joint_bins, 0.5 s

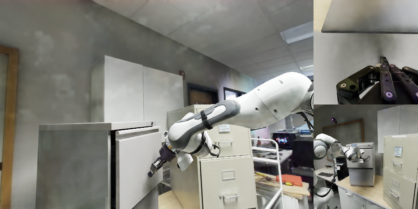R joints 30 -12 -25 -130 21 157 -37, 629 62 435, 61 28 -75, -40 92 1, 0. Camera 47 522 683, 75 -66 10, -66 -75 -3

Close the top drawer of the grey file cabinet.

129 137 128 137 134 127 125 1
